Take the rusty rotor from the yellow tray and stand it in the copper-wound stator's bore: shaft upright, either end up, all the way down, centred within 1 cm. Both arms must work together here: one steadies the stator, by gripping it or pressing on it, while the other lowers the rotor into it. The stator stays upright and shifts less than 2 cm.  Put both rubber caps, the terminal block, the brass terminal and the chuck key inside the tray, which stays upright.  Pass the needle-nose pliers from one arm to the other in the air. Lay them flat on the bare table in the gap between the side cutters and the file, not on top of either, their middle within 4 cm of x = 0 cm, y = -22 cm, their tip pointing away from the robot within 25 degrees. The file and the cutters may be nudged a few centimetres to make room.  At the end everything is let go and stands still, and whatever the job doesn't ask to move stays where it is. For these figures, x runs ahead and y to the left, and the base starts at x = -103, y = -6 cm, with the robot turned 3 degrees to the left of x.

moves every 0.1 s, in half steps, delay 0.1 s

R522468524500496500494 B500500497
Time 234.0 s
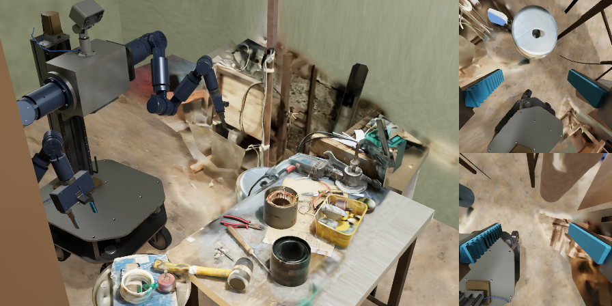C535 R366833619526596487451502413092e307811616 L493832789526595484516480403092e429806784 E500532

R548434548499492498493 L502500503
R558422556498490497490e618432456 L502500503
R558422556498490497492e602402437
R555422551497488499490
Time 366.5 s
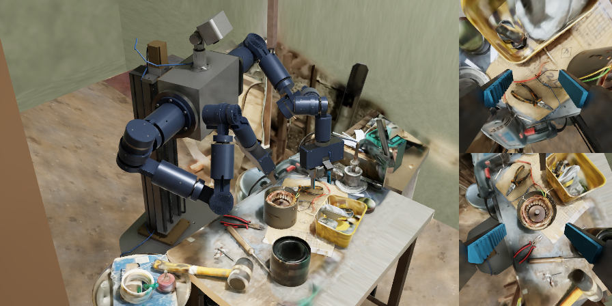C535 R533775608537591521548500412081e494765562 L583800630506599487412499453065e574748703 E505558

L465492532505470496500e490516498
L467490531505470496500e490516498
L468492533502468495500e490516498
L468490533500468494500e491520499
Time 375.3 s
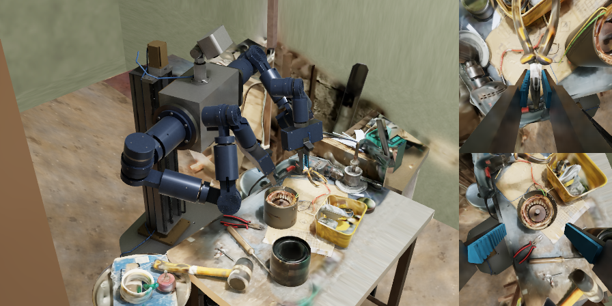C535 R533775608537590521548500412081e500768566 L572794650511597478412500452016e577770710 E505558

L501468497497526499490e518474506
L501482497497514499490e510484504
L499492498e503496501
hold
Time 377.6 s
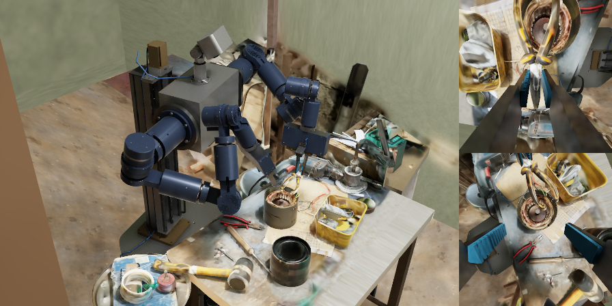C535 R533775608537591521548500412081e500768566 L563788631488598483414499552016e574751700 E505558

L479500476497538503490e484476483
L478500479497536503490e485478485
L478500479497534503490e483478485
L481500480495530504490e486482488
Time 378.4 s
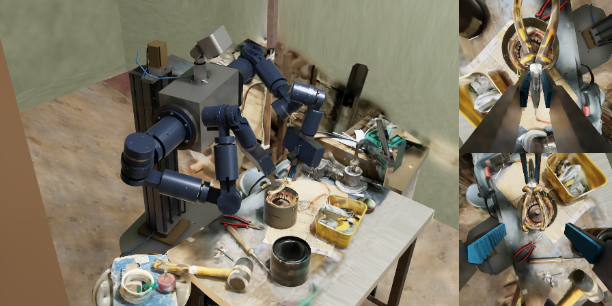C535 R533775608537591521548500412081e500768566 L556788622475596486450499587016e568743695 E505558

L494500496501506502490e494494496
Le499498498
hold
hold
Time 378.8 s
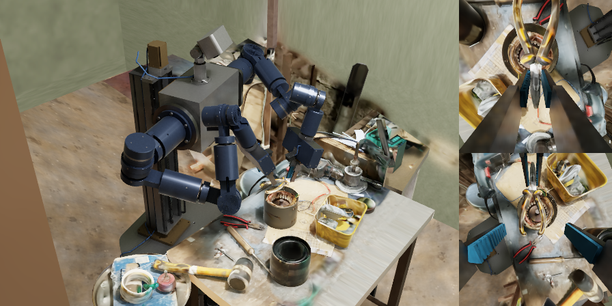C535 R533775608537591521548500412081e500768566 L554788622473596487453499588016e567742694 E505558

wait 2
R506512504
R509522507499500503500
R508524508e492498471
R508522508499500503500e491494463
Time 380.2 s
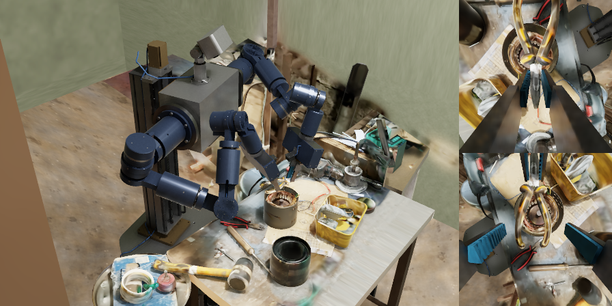C535 R537784611535592519549500413080e497770561 L555788622473596487453499588016e567742694 E505558

R503510503
R503508503
R503508501
R503508501
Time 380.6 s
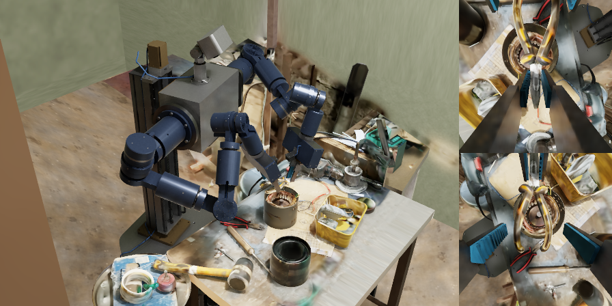C535 R538786612535592519549500413078e497771560 L555788622473596487453499588016e567742694 E505558

R503508501
R503506501
R503506501
R501506502
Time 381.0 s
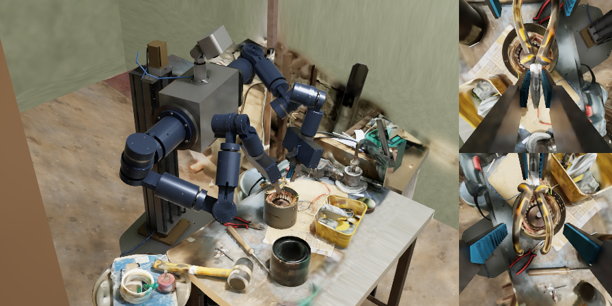C535 R538788612535592519549500413078e496772560 L555788622473596487453499588016e567742694 E505558

R501504502
R503504501
R503506501
R500506500
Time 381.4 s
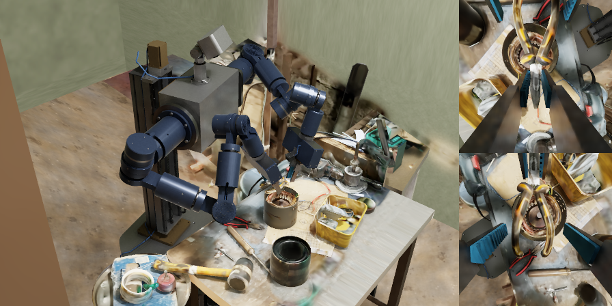C535 R539789612535592519549500413078e496772560 L555788622473596487453499588016e567742694 E505558

R500504500
R503504501
R503506501
R503504501
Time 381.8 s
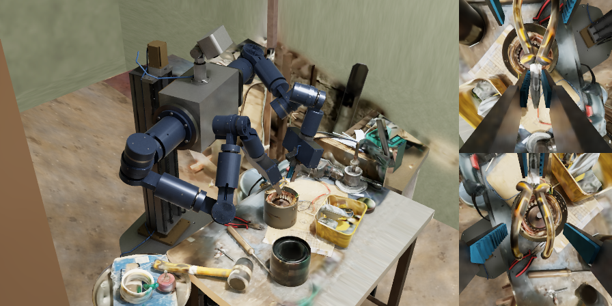C535 R539789612535592519549500413078e496773560 L555788622473596487453499588016e567742694 E505558

R503504501
R500504500
R500502500501500502460
R500502500501500502460
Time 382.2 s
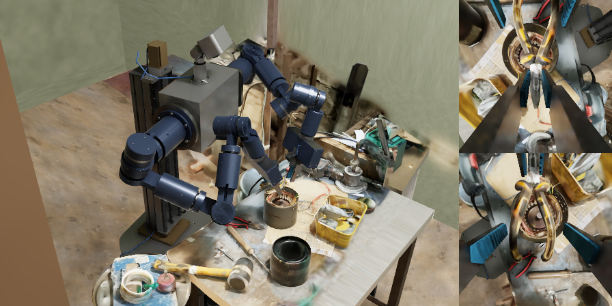C535 R539790613534592519549500413069e495773560 L555788622474596487453499588016e567742694 E505558

R500500500500500500460
R500500500500500500460
R500502500500500500460
hold
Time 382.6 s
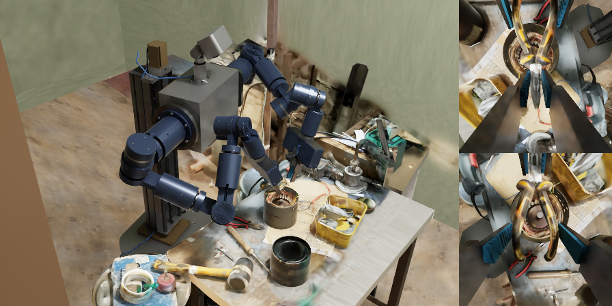C535 R539790613534592519549500413061e495773560 L555788621474595486452499588016e567742694 E505558

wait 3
L500500500500500500518
L500500500500500500518
L500502500500500500508
hold
hold
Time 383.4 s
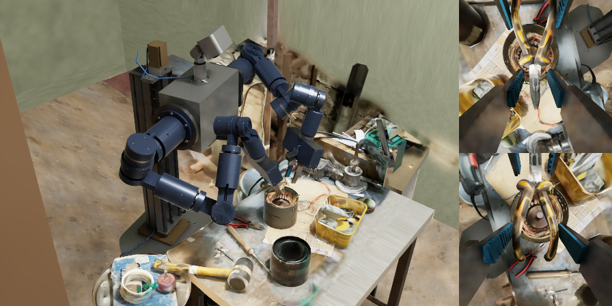C535 R539790613534592519549500413061e495773560 L555788621473595486453499588033e567741694 E505558

hold
L509474507
L518448512500498500500
L519462516497494499504
L518486518497492499500
L519494520500494500500
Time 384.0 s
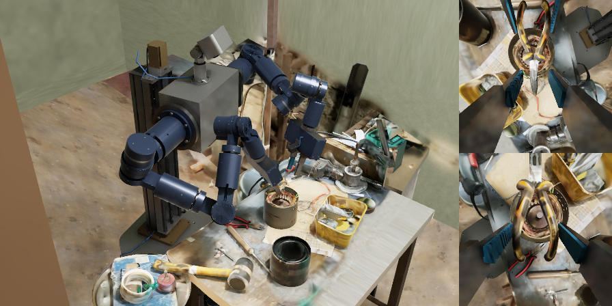C535 R539790613534592519549500413061e495773560 L557780624474595485451501587036e569738695 E505558

L519492520501494502500
L519494520499492503500
L518494518498492501500
L517494519500492500500
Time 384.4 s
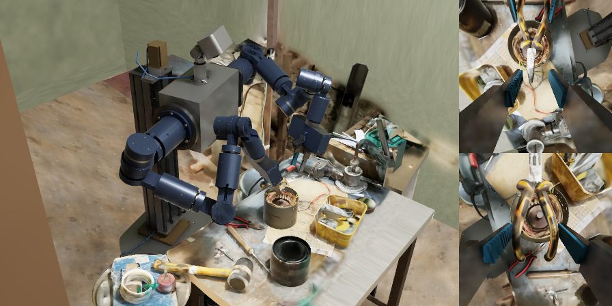C535 R539790613534592519549500413061e495773560 L561778628474595483446501584037e573741699 E505558

L517494519500492500505
L518494518500492500505
L519494520500492500500
L517494521498492501500
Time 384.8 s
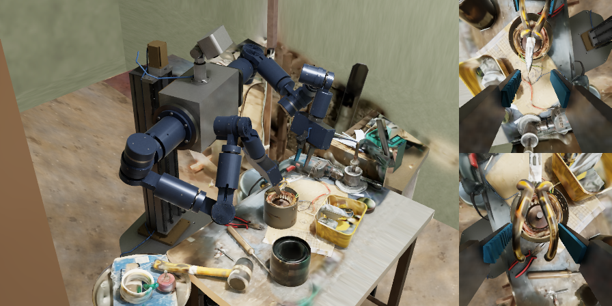C535 R539790613534592519549500413061e495773560 L565777632475595481441501581041e576743702 E505558

L517496521499492503500
L519496520501494502500
L518494518500492500500
L512496512500494500500
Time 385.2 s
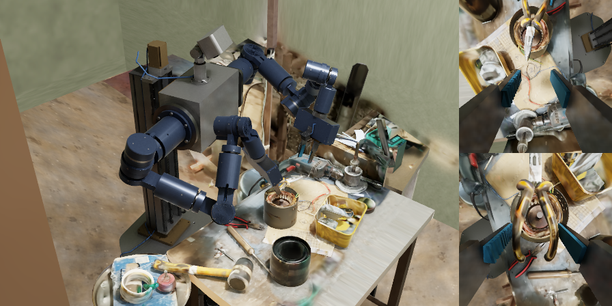C535 R539790613534592519549500413061e495773560 L569776636476595479437501577041e579745705 E505558

L512498514500496500505
L517496519498492501505
L517494521498492501500
L517494519500492500500
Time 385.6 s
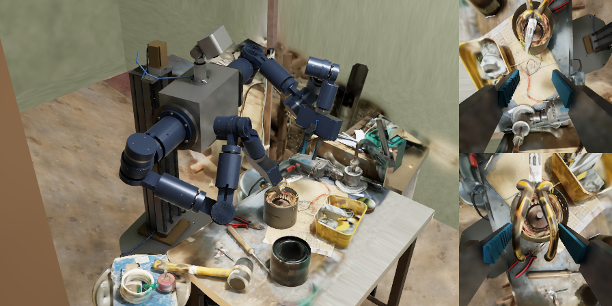C535 R539790613534592519549500413061e495773560 L572774640476595477433501574046e581747708 E505558

L518496518501492502500
L519496520499492503500
L517496519498492501500
L512498514
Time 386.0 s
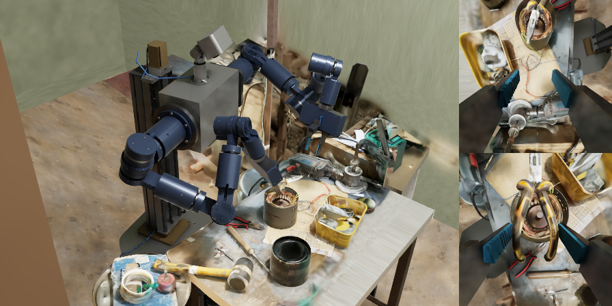C535 R539790613534592519549500413061e495773560 L576773644477594475428501570046e584748711 E505558

L512496512500496500505
L512496512500494500505
L512496512
L511496511500496500500e514496518
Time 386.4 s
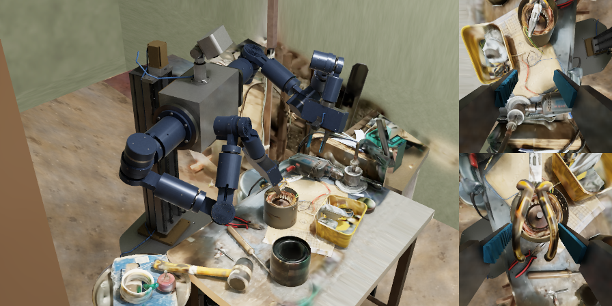C535 R539790613534592519549500413061e495773560 L578772647478594474426501567051e586748713 E505558

L508498510500494500500e514496518
L508498510
L508498510500496500500
L508498508
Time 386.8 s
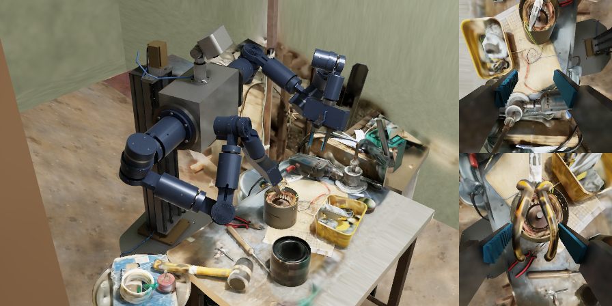C535 R539790613534592519549500413061e495773560 L580772649478594474424500565051e587748716 E505558

L507498506
L505500507498498501500
L505500507
L504500505501498502500
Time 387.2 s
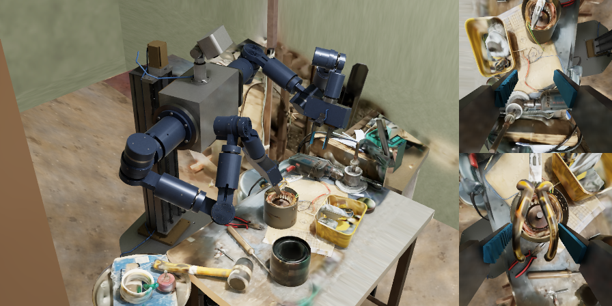C535 R539790612534592519549500413061e495773560 L582771650479594473423501563051e588748717 E505558

L504500505
L504500505500498500500
L503498503
L503500503e509494511
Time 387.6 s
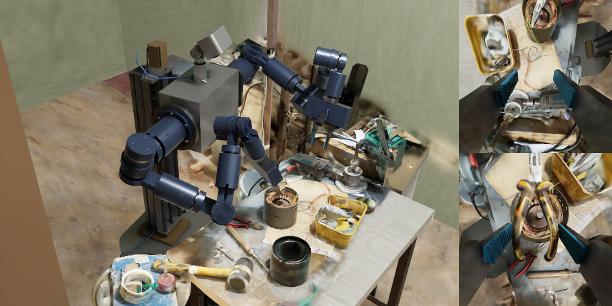C535 R539790612534592519549500413061e495773560 L582771651478594473422500562051e589748718 E505558

L503500503500498500500e510494513
L504500505
L504500505
L502500504500498500500
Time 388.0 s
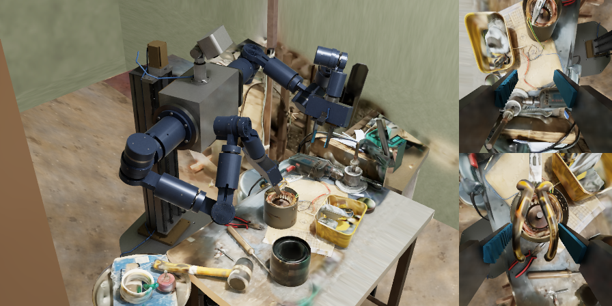C535 R539790612534592519549500413061e495773560 L583771652479594473421500562051e590747719 E505558

L502498504
L503498503
L503500503
L503500503500498500500
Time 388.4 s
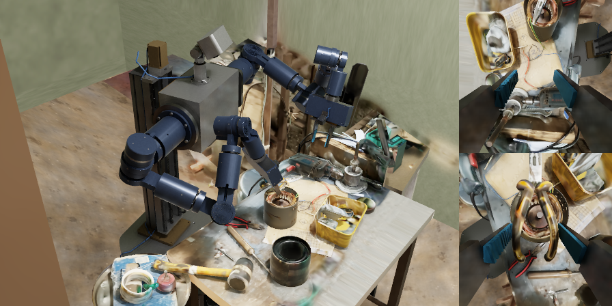C535 R539790612534592519549500413061e495773560 L583770653479594472421500561051e590747720 E505558

hold
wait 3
Re500500500
R496502495501506502490e499498498
R492504490500514504490e500498494
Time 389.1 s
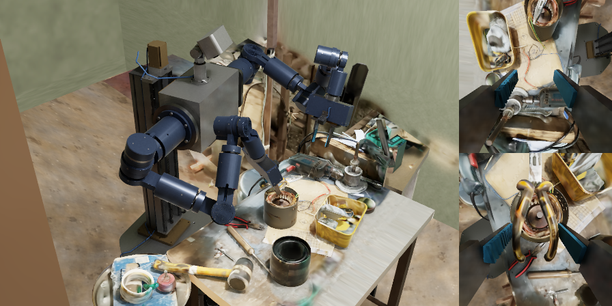C535 R539790612534592519548501412061e495773560 L584770653479594472420500560051e590747720 E505558

R489508485500518504490e499496492
R485510480500524506490e497498488
R482510477501528508490e497496488
R481512475501530508490e496496486
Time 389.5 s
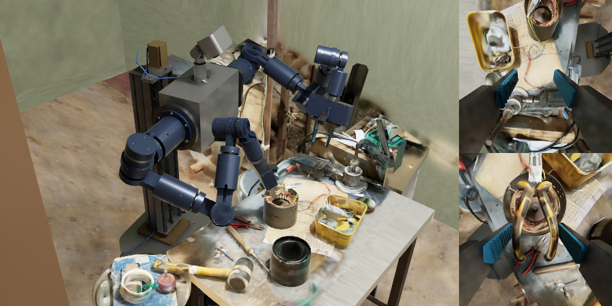C535 R536793609532594514530504405061e495773558 L584770653479594472420500560051e590747720 E505558

R480514472499536507490e496494484
R478514468499538507490e496494484
R477512464499538507490e495494483
R474512463499540507490e495494483
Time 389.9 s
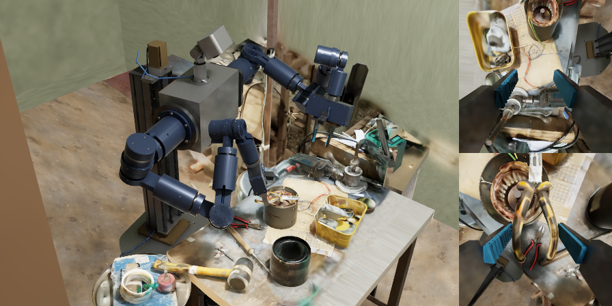C535 R531795603529595506504505400061e494772555 L584770653479594472420500560051e590747720 E505558

R475512465498540505490e495494483
R477512464497540503490e495494483
R477510464497538503490e493494483
R477508466496536502490e494494485
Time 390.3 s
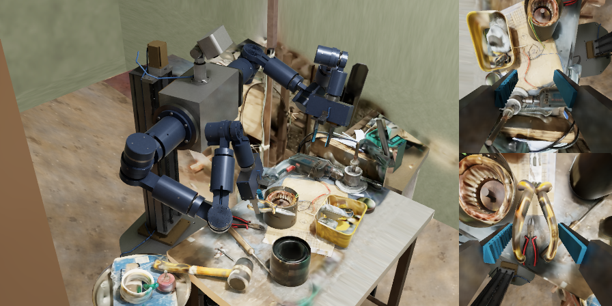C535 R526798595526597496472504404061e493771551 L584770653479594472420500560051e590747720 E505558

R480508467496534500490e494496485
R481508471497530499490e495496487
R484506476498526501490e495496489
R487504479498520501490e497496493
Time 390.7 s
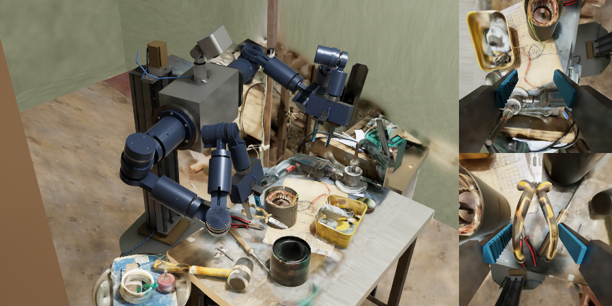C535 R521800589523597488448502414061e492770548 L584770653479594472420500560051e590747720 E505558

R491502484497514499490e498498494
R494502492497508499490e498498496
Re499500498
hold
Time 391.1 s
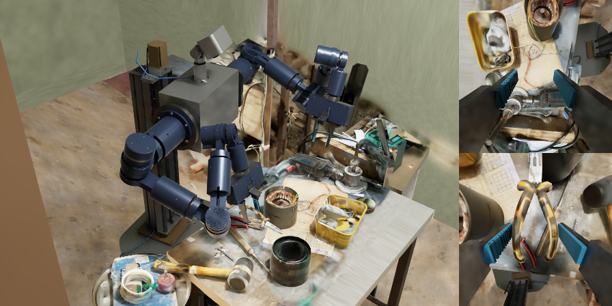C535 R520800586522596484441500420061e491769547 L584770653479594472420500560051e590747720 E505558

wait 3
R501512502501504497490
R503524503500506496490
R503526503500506496490
R503526503500506496490e489508489
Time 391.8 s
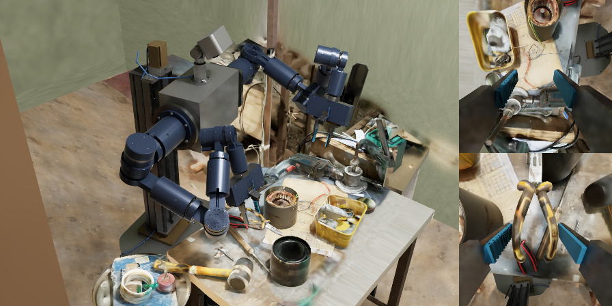C535 R520803586524595483438502422061e490771547 L584770653479594472420500560051e590747720 E505558

R503526503500506496490e491504489
R503526503500506494490
R503526503500506494490
R503526503500506496490
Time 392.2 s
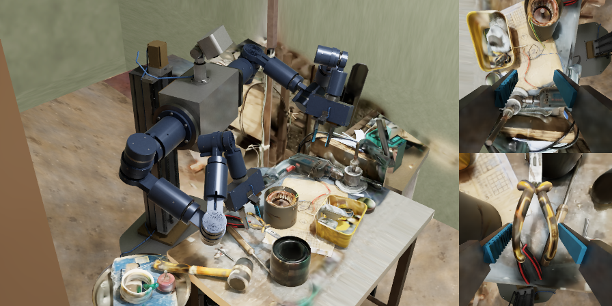C535 R521808587527594482435504424061e488773546 L584770653479594472420500560051e590747720 E505558

R503528503500506496490
R503522501
R504522500499502498490
R504526500
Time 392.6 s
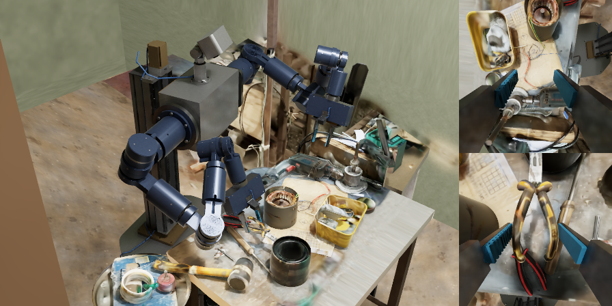C535 R522813587529594481432506427061e486776545 L584770653479594472420500560051e590747720 E505558

R504526500501502497490
R502518499
R503518497e489520505
R506524498e486522504
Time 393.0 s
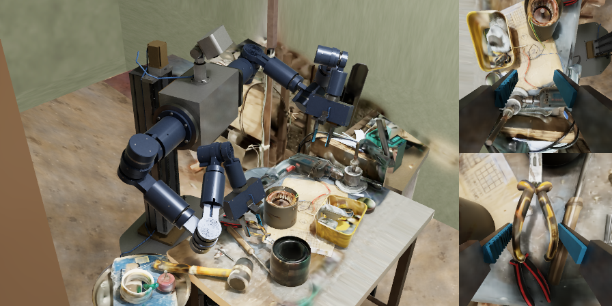C535 R523819587531593481432507427061e483779544 L584770653479594472420500560051e590747720 E505558

R502522499
R502516499
R502516499
R500514500
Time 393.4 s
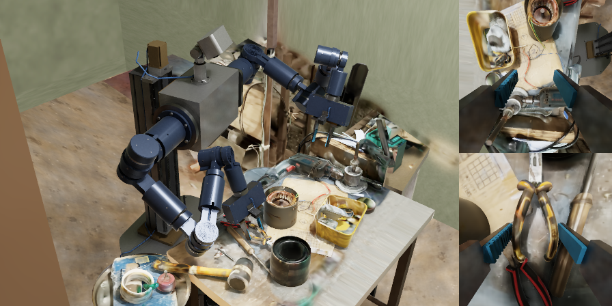C535 R523822587531593481432507427061e481782544 L584770653479594472420500560051e590747720 E505558

R500514500
R500508500
Re499510507
R500500500500502500514e499508507
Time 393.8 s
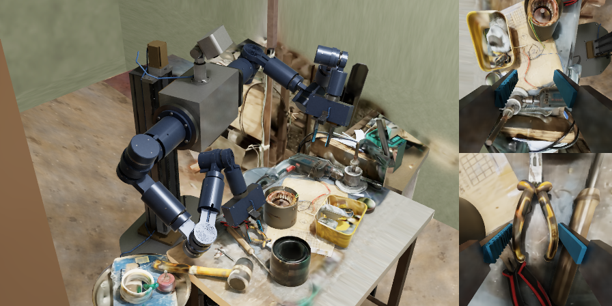C535 R523825587530593481432507427061e480783544 L584770653479594472420500560051e590747720 E505558

R500500500500502500507
hold
hold
hold
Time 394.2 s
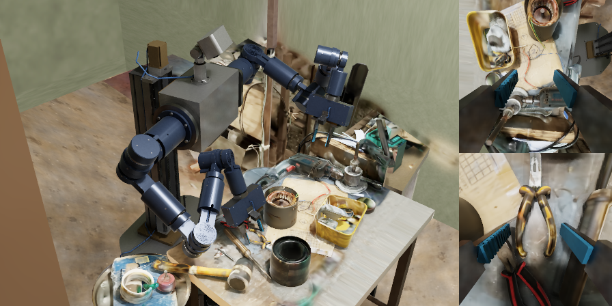C535 R523825587530593480432507427069e480784545 L584770653479594472420500560051e590747720 E505558

hold
hold
R500488500
R500474500
R498460496501498502494
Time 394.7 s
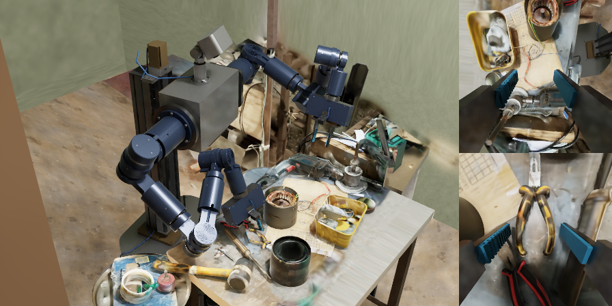C535 R523823587530594481431507428069e481783545 L584770653479594472420500560051e590747720 E505558

R495450493502496506494
R490432487505494513486
R488418481508492518487
R494452490504496509500
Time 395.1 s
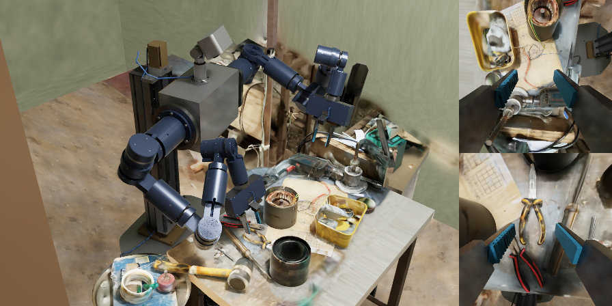C535 R521808584522597485434503425053e485777545 L584770653479594472420500560051e590747720 E505558

R497488499
R500500500
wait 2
R497500499503498501500e497502497
R491498495503492503500e492504490
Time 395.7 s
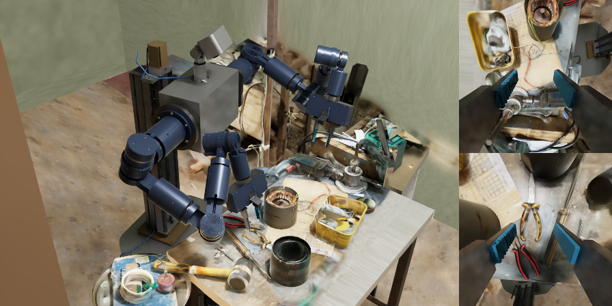C535 R521806583521597486434504425052e486774544 L584770653479594472420500560051e590747720 E505558

R484494492506484504500e487506484
R475490487508478503500e479508474
R468486481508472503500e472510468
R464482476510464502500e466512464
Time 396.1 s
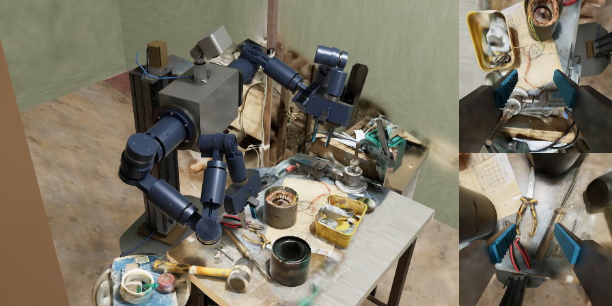C535 R517804581521598493446505416052e483775540 L584770653479594472420500560051e590747720 E505558

R459480474511460500500e458514461
R454480472509458496500e453514461
R451478470508456492500e449514460
R450478469506456489500e447512461
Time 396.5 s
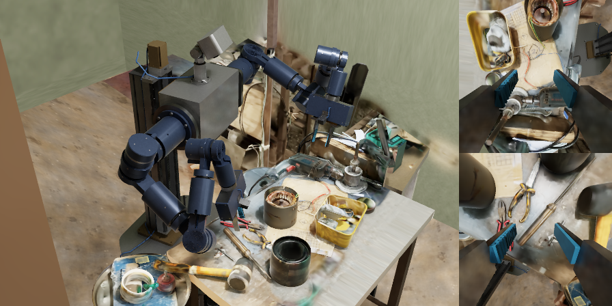C535 R508800576522597506476512404052e475778532 L584770653479594472420500560051e590747720 E505558

R449478467502456488500e446512464
R448480468498456486500e448508468
R451482470497458482500e447510470
R454486473493464483500e448508474
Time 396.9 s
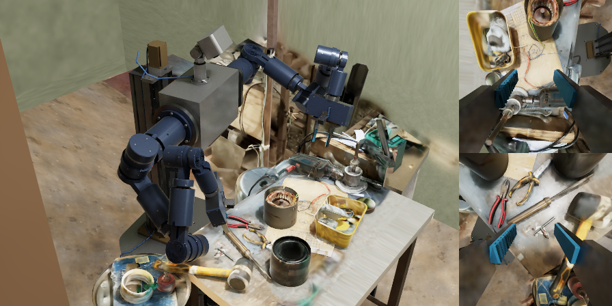C535 R497795569528595516512513402052e464780525 L584770653479594472420500560051e590747720 E505558

R458488476491468484500e454504478
R463490479492470486500e458506483
R470494484491476489500e467504488
R478496488492484492500e476502490
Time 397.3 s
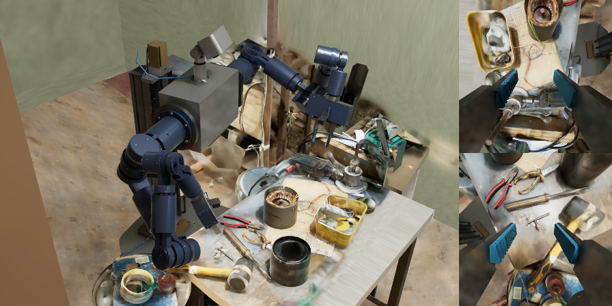C535 R487792564535592517538502408052e454781520 L584770653479594472420500560051e590747720 E505558

R488498492496492495500e485504495
R495500498e493504499
hold
hold
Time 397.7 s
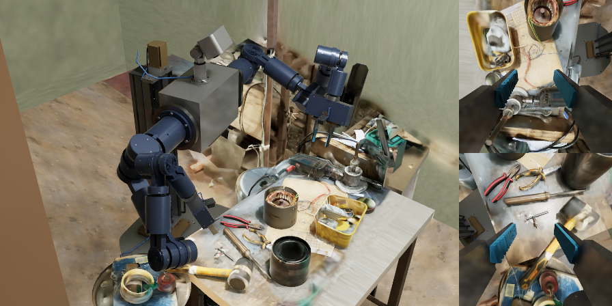C535 R486792563537591517542500409052e452781520 L584770653479594472420500560051e590747720 E505558

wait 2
R504510500498498505500
R509522501496496510500
R512526502495496513500e491496495
R512526502495498513500e483484485
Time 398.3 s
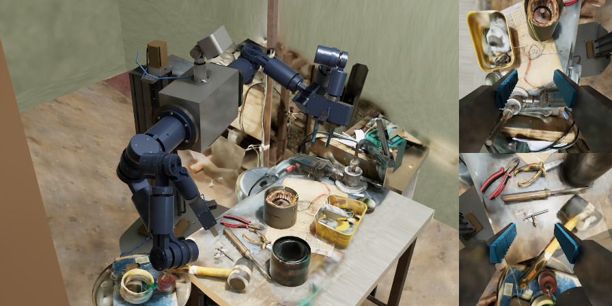C535 R487795563532593515544500410052e453782521 L584770653479594472420500560051e590747720 E505558

R508524499494498511500
R504524500496498506492
R503526501499500503492e465500489
R500528500e451492481
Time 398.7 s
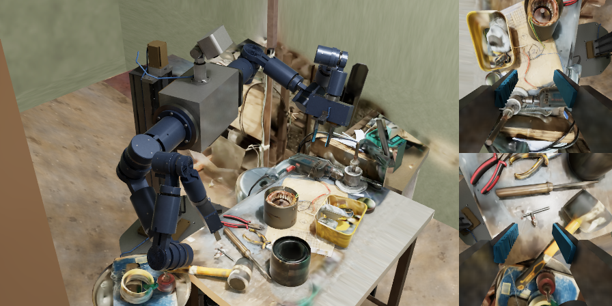C535 R489801563525596513545500411046e450782520 L584770653479594472420500560051e590747720 E505558

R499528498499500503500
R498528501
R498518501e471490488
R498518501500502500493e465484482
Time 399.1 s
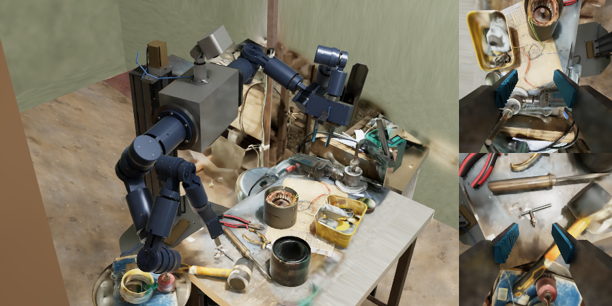C535 R488807564523596513545501411046e442783519 L584770653479594472420500560051e590747720 E505558

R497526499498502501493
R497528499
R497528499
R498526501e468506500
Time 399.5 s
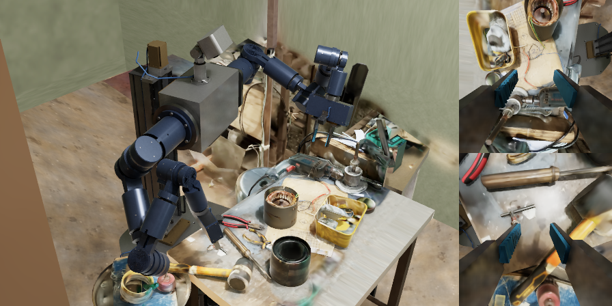C535 R488811563524596511545499411040e437783518 L584770653479594472420500560051e590747720 E505558

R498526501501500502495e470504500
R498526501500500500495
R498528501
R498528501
